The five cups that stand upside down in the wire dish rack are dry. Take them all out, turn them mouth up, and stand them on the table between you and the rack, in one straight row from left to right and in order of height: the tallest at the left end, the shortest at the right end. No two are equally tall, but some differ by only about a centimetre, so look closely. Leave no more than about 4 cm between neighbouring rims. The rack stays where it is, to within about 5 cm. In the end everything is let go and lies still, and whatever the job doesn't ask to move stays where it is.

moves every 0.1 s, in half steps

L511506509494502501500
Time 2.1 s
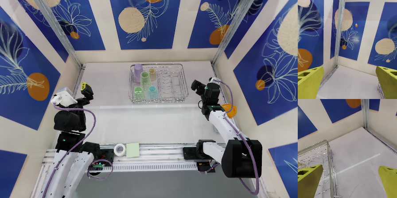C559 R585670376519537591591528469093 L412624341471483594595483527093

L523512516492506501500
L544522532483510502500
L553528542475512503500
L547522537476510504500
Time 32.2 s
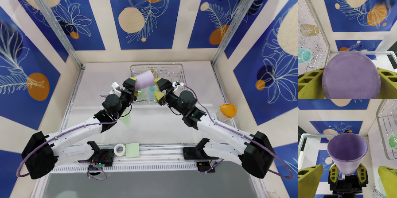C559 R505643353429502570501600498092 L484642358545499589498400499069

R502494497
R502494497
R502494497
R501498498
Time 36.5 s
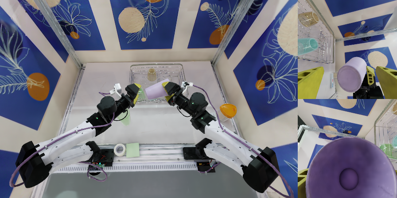C559 R516643351428502569514598512082 L488644348566505575517402492093

R502586446523472455490 L530546524504536557500
R505588448526474454490 L527544524504536557500
R505592448524474453490 L523546523502534555500
R505596448524474453490 L520550523502534555500
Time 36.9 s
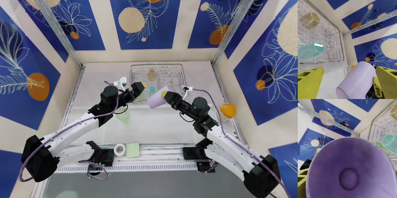C559 R518651344422507562533589531082 L491648354574521564541411482093

R507598447523474452490 L518552522502534555492
R507598447523474452490 L514554524502534555492
R507598447523474452490 L511554524502532555495
R508602445522474453490 L510554523501532557500
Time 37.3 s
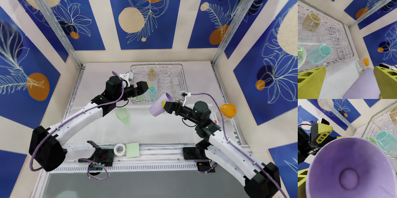C559 R519659337419514557546574548082 L494652359575536555558424470085

R509604446520474452490 L507556523499530556500
R512604446520474452490 L505558522499530556500
R512604446520474452490 L501562521498530557500
R511606445520476452490 L498564522498530557500
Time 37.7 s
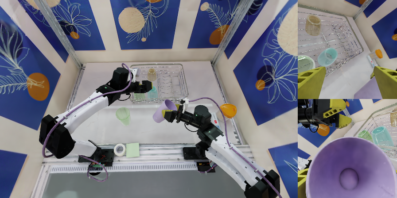C559 R521667331418522553555555563082 L498656364572551547569442457085

R496604451517476452490 L497562523498530557500
R482600458517476452490 L494562521498528557500
R456586481516480454490 L492564519497526556500
R442582503515486456490 L489564517495522555500
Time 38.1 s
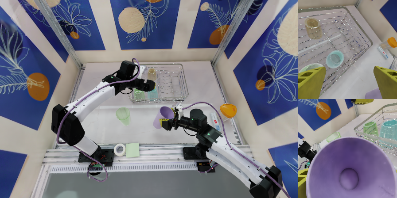C559 R517674325416530545554537576082 L500659369567562540572458445085

R444564517513494464490 L486562512494516549500
R438522530521498476490 L488564509494514546500
R428486540530498488490 L492568507494514543500
R414472544533494490490 L501568508494516543500
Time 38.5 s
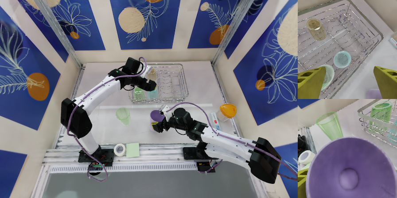C559 R507686325422548540555523580082 L501664373558572537573473437085

R439480536525498494490 L498560503493510535500
R449490529521498493490 L496560502493508535500
R456494524518498494490 L494558501492508532500
R451502520515496491490 L498554506494508531500
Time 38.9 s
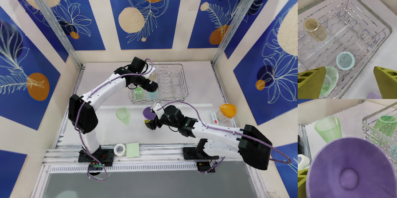C559 R497684329423548542553510584082 L503669376552578535571484431085

R458504518512498491490 L496556502492506529500
R465504516509498495490 L493552499490504528500
R472504513508498496490 L491546495490502525500
R479506511505498497490 L491542495491502521500
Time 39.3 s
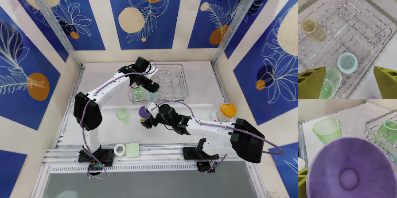C559 R491684331424549543551504586082 L505672377547581535569490428085

R480506510505498497490 L489542494491502521500
R479506507504498495490 L491544495491500521500
R478510505504498495490 L492544497490500520500
R478512505504498495490 L494544495490500520500
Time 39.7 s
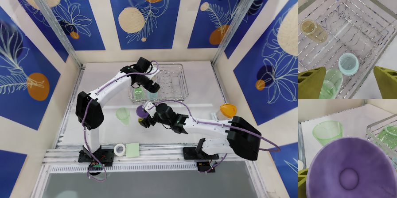C559 R488684332424549543550501587082 L505673378545582535568493427085

R486516504 L491542493488500519500
R492514504 L487538490489498517500
R495510503 L486534489488498516500
R496508502 L486534489489498514500
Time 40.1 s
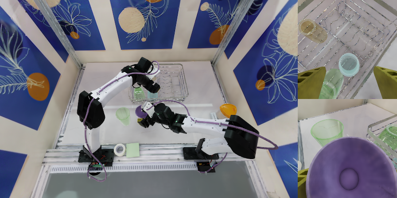C559 R487685333425550543550499587082 L506674378544583534567495426085

R496508502 L487534490489498514500
R497504500 L487534490489496514500
L487530490490496513500
L489522491491498508500
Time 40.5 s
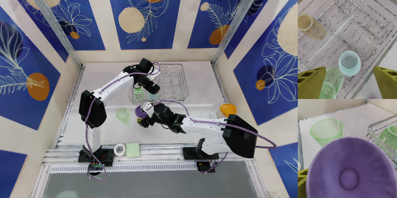C559 R487685333425550544550499587082 L505677377540586532568496427085

L492510494493498505500
R503504500 L497502498
R503504500
R503504500
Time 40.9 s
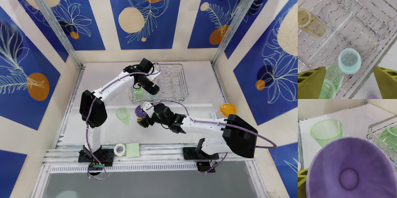C559 R487685333425549544550499587082 L504678377538587530568496427085

R501504498
R503504500
R503504500
R496512499 L503514502
R490520500 L508530503
R484532500 L512552507
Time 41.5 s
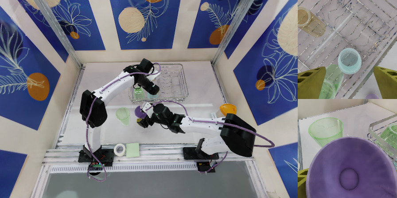C559 R486687333425550543550499587082 L504679377538588530568495427085

R483536499501502498490 L517572511
R487534500 L519572512
R494532501 L520560513
R503528502 L516532512507500495500
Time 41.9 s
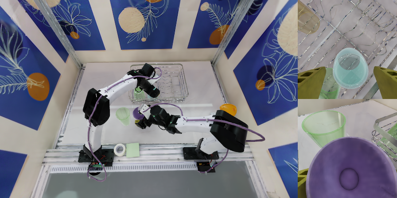C559 R483691333426551543549498587082 L505689377536589528569495427085

R507528501 L513514510508500496500
R507522498 L509508507505500497500
R507516498 L508506506505500497500
R510512497 L506506505
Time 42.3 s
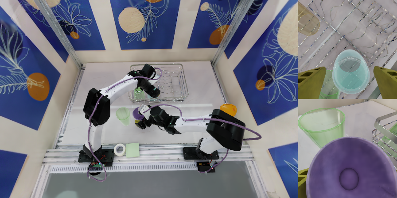C559 R483693334425549544550498587082 L506690378537588529569495427085

R511514496 L506506505
R512516494 L504506501
R509514495 L503504500
R504506498
